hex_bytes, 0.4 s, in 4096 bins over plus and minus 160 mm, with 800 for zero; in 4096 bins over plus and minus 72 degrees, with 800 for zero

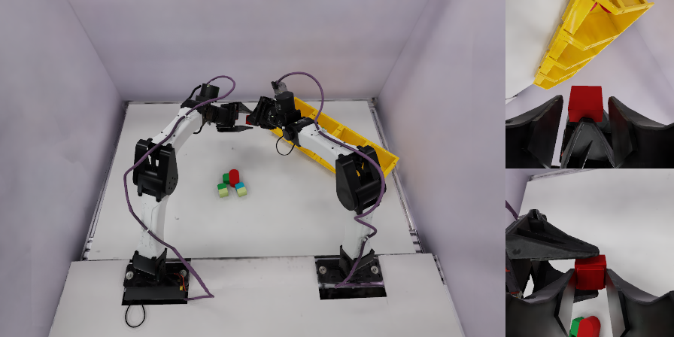R 4 762 668, -55 42 72, 78 56 27, 30. L -14 777 670, 68 65 34, 8 -53 84, 50. Camera 947, 0 86 51, 100 0 0

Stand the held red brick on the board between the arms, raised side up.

7D383073B7E67D87E4FFF8037ED7588007F8816744
